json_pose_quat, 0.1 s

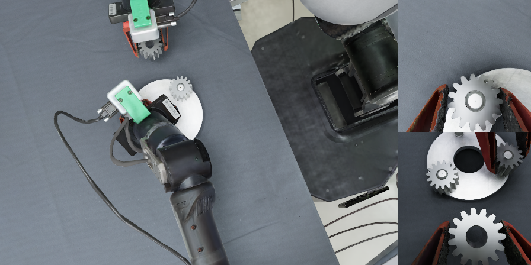R 265 -146 69, 12 62 -77, 98 -19 0, 42. L 334 -51 27, 20 -61 -77, -95 -31 0, 42. Camera 294 153 823, -6 -16 -99, -93 38 0
{"right": {"position": [0.265, -0.146, 0.069], "rotation": [0.215, -0.728, -0.597, -0.260], "gripper": 0.042}, "left": {"position": [0.334, -0.051, 0.027], "rotation": [0.201, 0.761, -0.552, 0.276], "gripper": 0.042}}

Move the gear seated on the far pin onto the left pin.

{"right": {"position": [0.265, -0.146, 0.070], "gripper": 0.025}, "left": {"position": [0.335, -0.052, 0.033], "gripper": 0.025}}
